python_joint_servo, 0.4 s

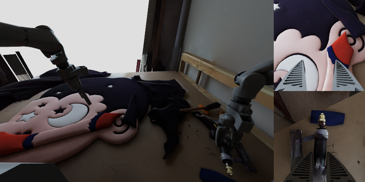R joints 42 -68 -155 -89 -11 56 55, 111 -415 58, -19 4 -98, 37 93 -4, 45. L joints -30 54 123 -77 -55 53 -52, 357 350 162, 16 -17 -97, -73 -69 0, 97. Base. Camera -229 23 570, 86 0 -50, 0 -100 0
right.servo_j([0.736, -1.192, -2.705, -1.545, -0.184, 0.980, 0.962])
right.gripper.move(0.045)
left.servo_j([-0.515, 0.940, 2.152, -1.346, -0.968, 0.926, -0.910])
left.gripper.move(0.097)
base.move(0.000, 0.000, 0.000)

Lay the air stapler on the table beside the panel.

right.servo_j([0.850, -1.105, -2.721, -1.748, 0.036, 0.791, 1.098])
right.gripper.move(0.000)
left.gripper.move(0.098)
